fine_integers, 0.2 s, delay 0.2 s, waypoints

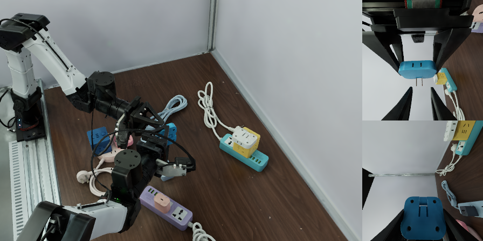R 358 -3 200, 72 70 -4, -3 -2 -100, 65. L 357 44 194, 67 -74 -5, -4 3 -100, 35. Camera 185 -572 896, 24 64 -73, 94 -35 0
35772,-311,19958,-15099,6436,-6125,6457,35724,4422,19404,-7156,18443,-17596,3522

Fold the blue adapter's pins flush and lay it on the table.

35769,-310,20152,-15130,6336,-6211,2360,36090,4499,19990,-7269,18133,-17547,3640
